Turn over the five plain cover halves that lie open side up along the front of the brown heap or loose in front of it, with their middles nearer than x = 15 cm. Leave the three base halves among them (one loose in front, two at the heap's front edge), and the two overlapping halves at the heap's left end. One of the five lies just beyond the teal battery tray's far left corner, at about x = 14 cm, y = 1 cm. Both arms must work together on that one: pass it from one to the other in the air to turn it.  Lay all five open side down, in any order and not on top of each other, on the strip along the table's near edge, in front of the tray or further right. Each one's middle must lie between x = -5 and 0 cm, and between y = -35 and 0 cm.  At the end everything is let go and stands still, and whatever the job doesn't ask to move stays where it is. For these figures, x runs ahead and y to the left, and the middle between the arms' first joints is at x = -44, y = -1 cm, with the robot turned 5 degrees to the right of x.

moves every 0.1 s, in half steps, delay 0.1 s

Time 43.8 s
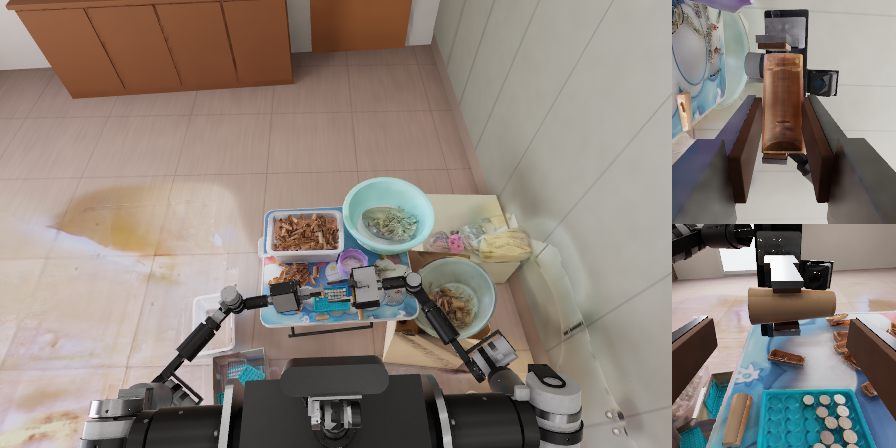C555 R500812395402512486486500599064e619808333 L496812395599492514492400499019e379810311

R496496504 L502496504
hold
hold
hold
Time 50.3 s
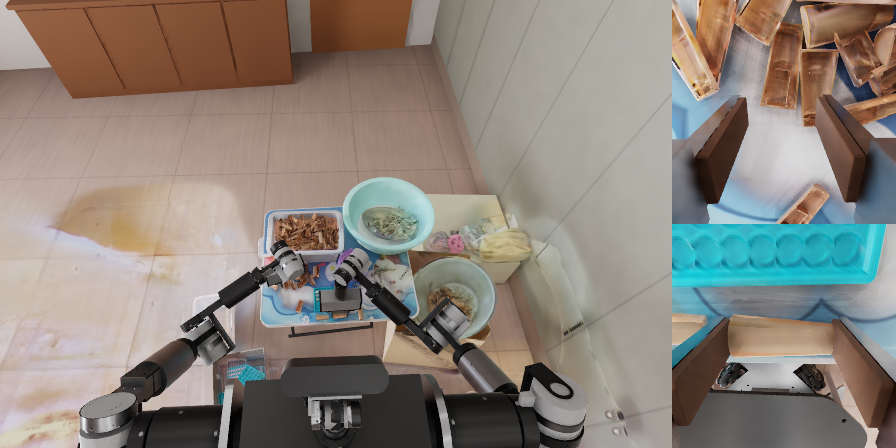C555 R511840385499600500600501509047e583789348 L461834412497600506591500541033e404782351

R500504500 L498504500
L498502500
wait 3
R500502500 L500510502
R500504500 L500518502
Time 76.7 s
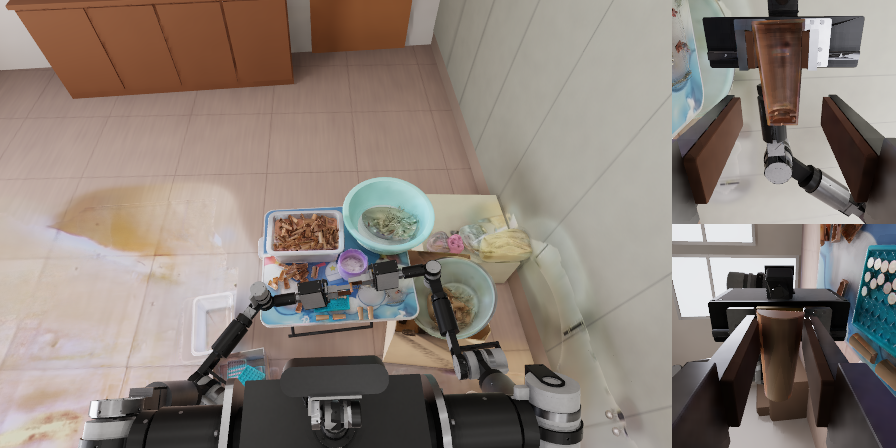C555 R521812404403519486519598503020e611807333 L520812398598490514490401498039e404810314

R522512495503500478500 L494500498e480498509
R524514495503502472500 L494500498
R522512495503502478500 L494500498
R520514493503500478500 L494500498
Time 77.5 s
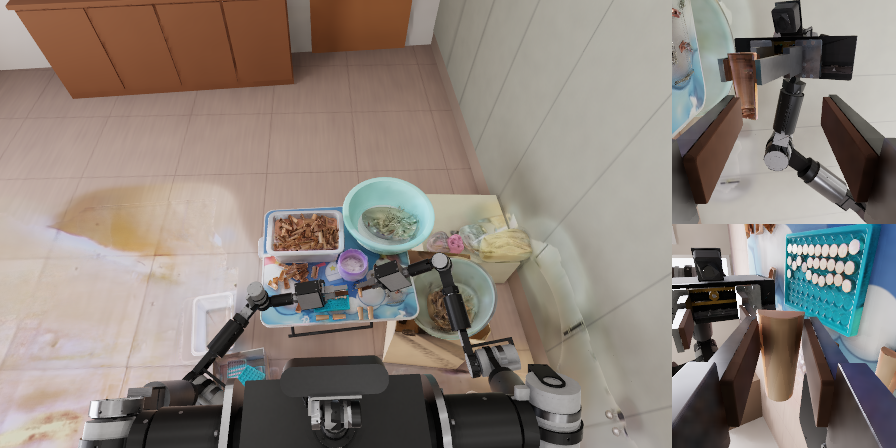C555 R530818401417554489554584506020e621806335 L517812397598490514490401498039e401810314

R520512493503500478500e525490515 L494498498e484498505
R520512495503500478500e523490517 L494500498
R522518493505502472500 L492498498
R518514493505502476500 L494498498
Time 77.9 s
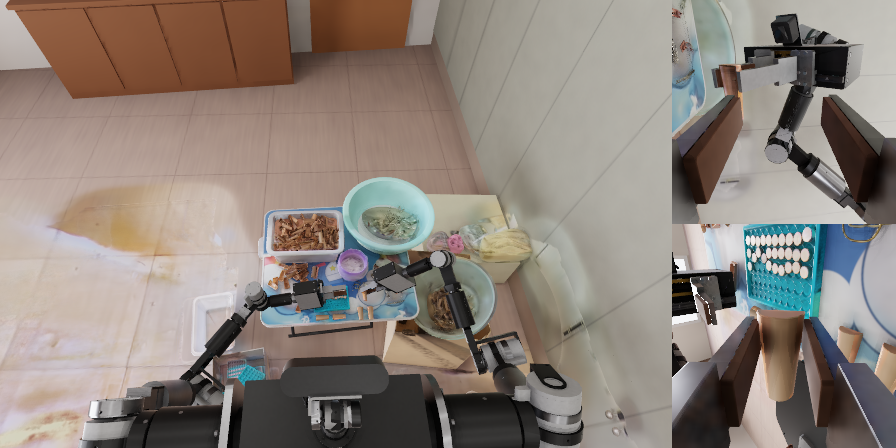C555 R534821399427567490567574507020e624804338 L516812397598490514490401498039e399810315

R518512493503500476500 L494500500
R522516491503500472500 L494500498
R518512493503500478500 L494498498
R516514493503502478500 L494498498
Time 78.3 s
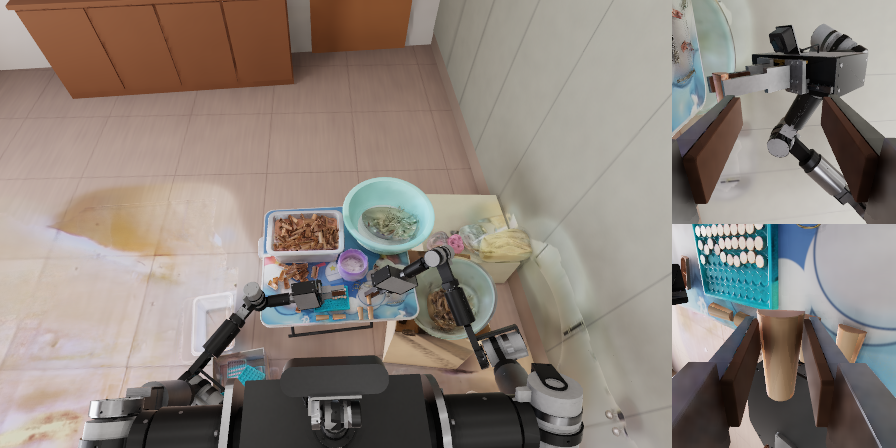C555 R537824397440579492579561509020e625802341 L514811397598490514490401498039e398811314

R520518493505502472500 L494498498
R518514493505500476500 L494498500
R516512493503500478500 L494498500
R518516493503502474500 L492498498
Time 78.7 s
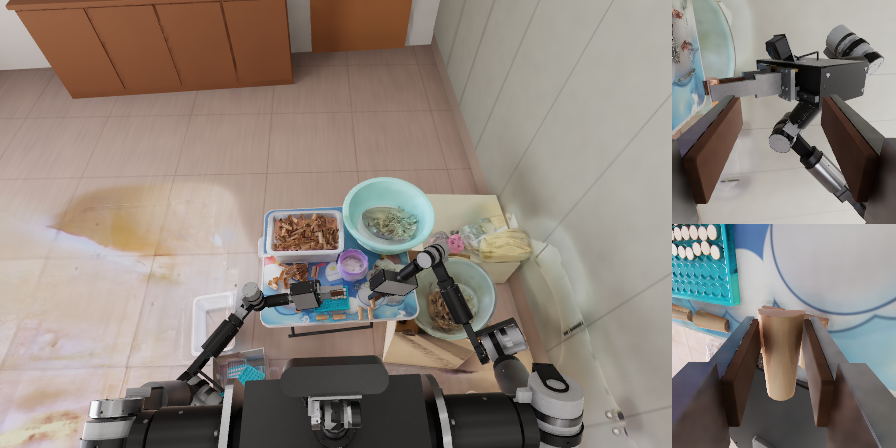C555 R542829395459591495590542509020e624800345 L513811397598490514490401498039e397811314

R516514493503502476500 L494498498
R514516493503500476500 L494498498
R516518493505500474500 L494496498
R514514493503500478500 L494496500
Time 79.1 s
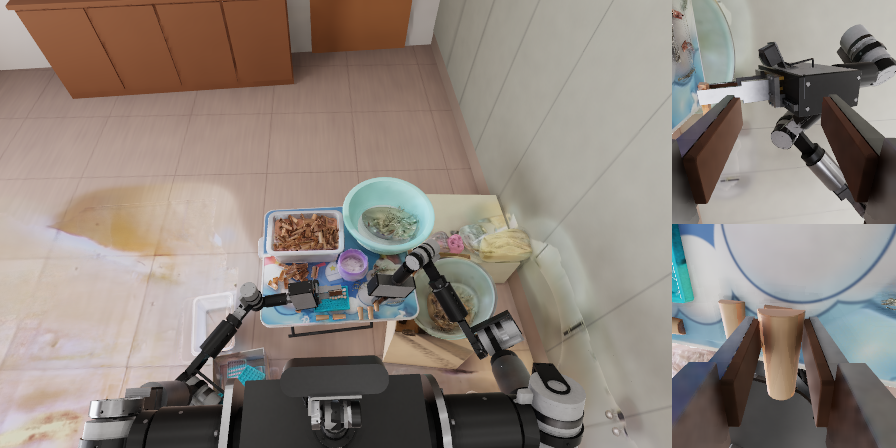C555 R546832394476597497597524509020e621797348 L512810396598490514490401498039e395811314

R514516493503500476500 L494498500
R516522493505502472500 L494496498
R512518495503502478500 L496496498
R508518496501500484500 L496496498
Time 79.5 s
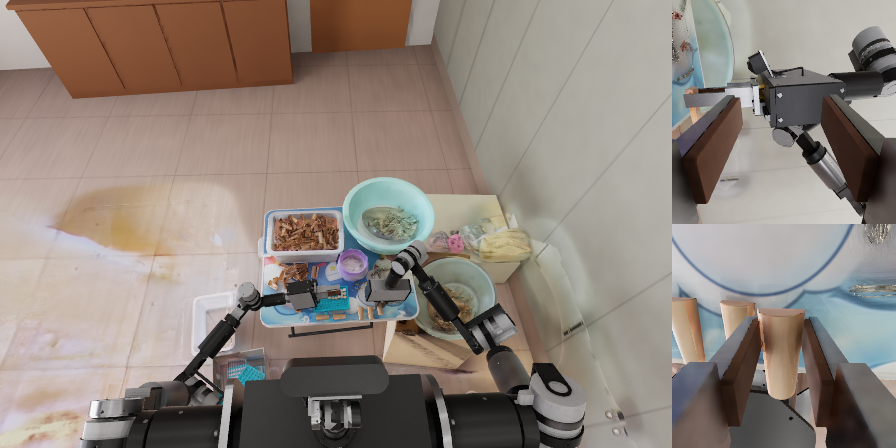C555 R549836392494600499599506509020e618796350 L511810396598490514490401498039e394811313

R506522498501500488500 L494496498
R506522498501500490500 L494496500
R504512498
R500508500 L498496500
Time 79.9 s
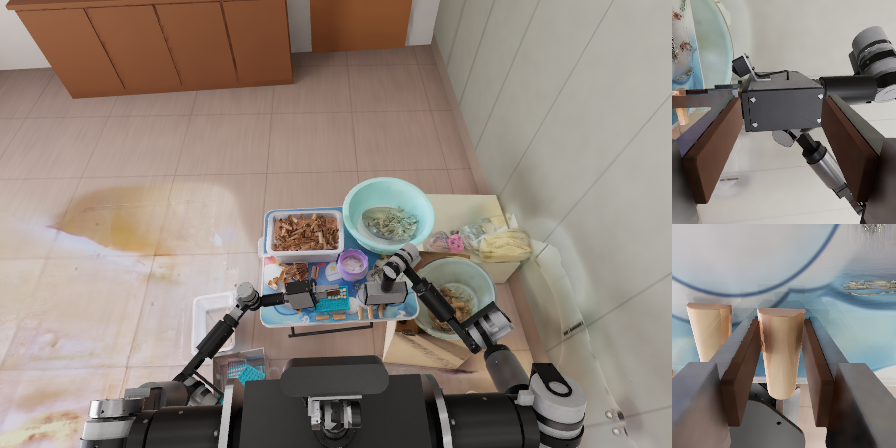C555 R549840392500600499600501509020e616796350 L510809396598490514490401498039e393811313

R500510500 L496494498
R500510500 L496492498
R500508500 L498490498
R500504500500500500514 L498494500
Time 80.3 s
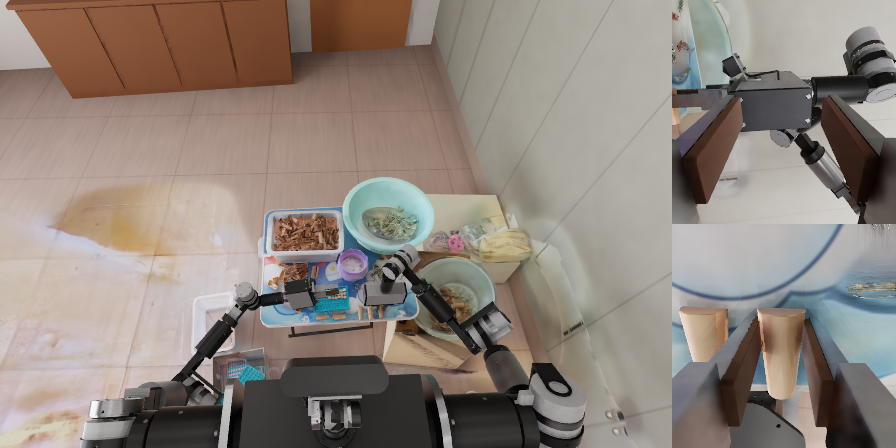C555 R549842392499600500600501509024e616796350 L509807396598490514490401498039e393811313

R500500500500500500510
hold
hold
hold
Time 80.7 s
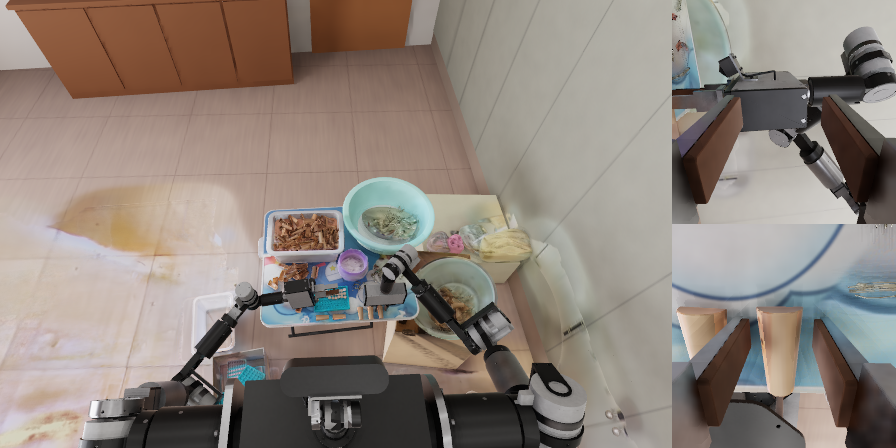C555 R549842392500600499600501509030e616796350 L509807396598490514490401498039e392811313

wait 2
R500490500 L500494500
R500478500 L500488500
R500474500 L500486500
R500474500 L502486500
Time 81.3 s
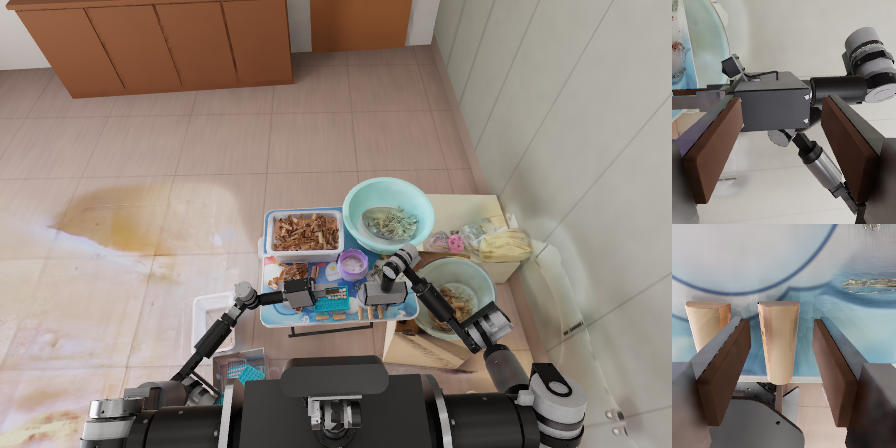C555 R550838392500600499600500509030e616795351 L509805396598490514490401498039e392811314

R500474502 L502484498
R500474502 L500484498
R498484500 L500492500
R498496500
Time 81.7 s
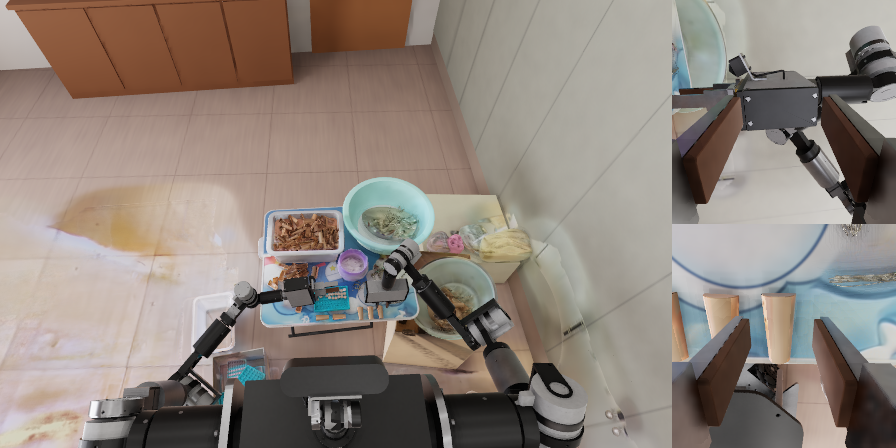C555 R549834392500600499600500509030e615794352 L509803396598490514490401498039e391810314

hold
hold
hold
hold
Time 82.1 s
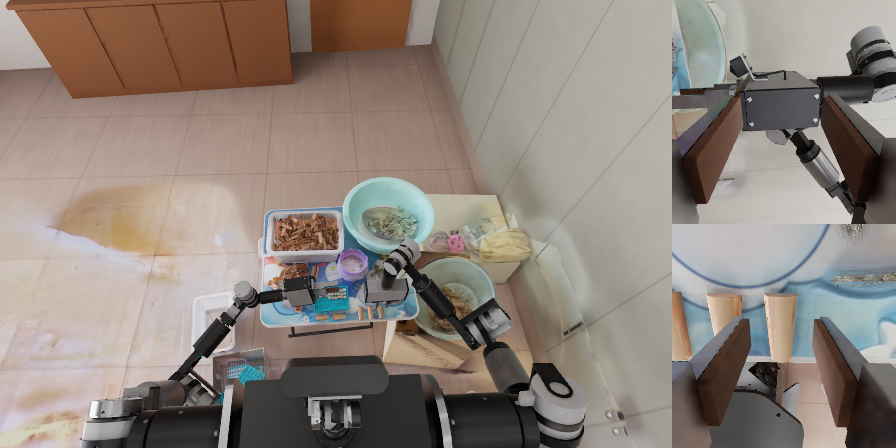C555 R549833392500600500600500509030e615793352 L509803396598490514490401498039e391810314

hold
hold
hold
hold
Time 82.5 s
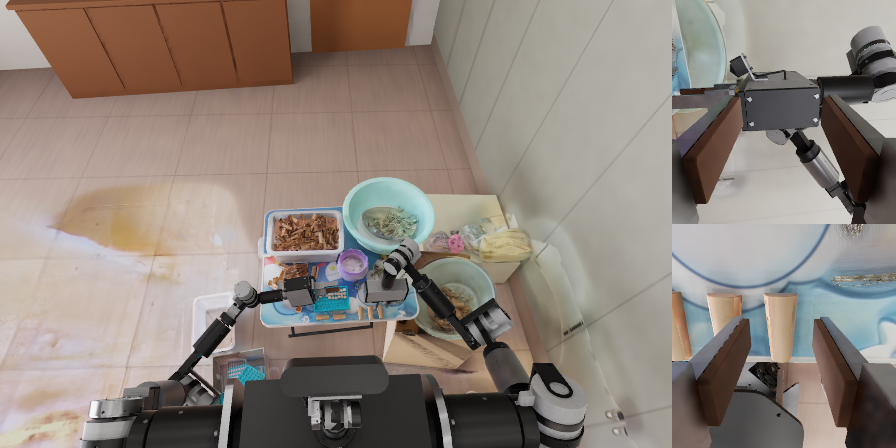C555 R549833392500600500600500509030e615793352 L509803396598490514490401498039e391810314

hold
hold
hold
hold
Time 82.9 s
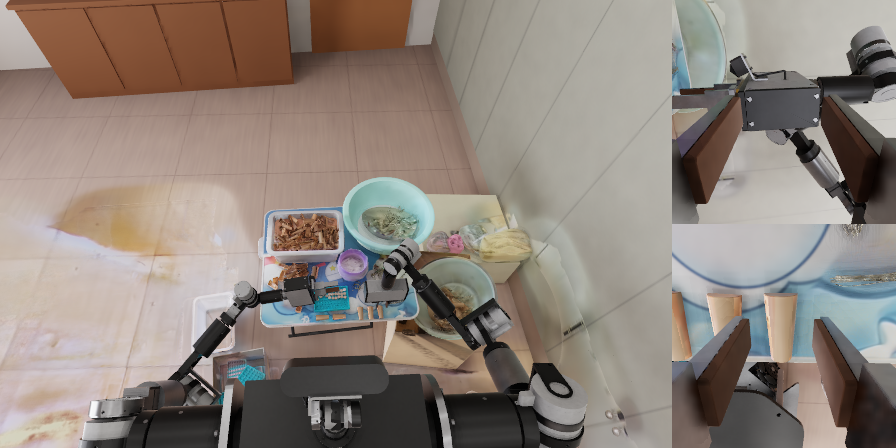C555 R549833392500600500600500509030e615793352 L509803396598490514490401498039e391810314

done
